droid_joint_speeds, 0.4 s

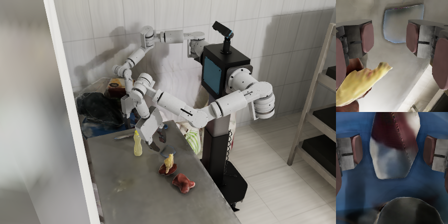R joints -3 73 -20 -53 101 73 -91, 547 -316 -133, -2 0 -100, 83 55 -1, 91. L joints -162 -94 125 -53 -60 124 11, 509 226 102, -31 -19 -93, -79 -50 36, 53. Camera 909 1477 1232, -28 -78 -56, -94 34 0

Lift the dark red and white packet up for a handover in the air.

[-0.01, 0.01, -0.01, 0.01, -0.02, -0.01, 0.01, 0.10, 0.00, 0.00, 0.00, 0.00, 0.00, 0.00, 0.00, 0.48]
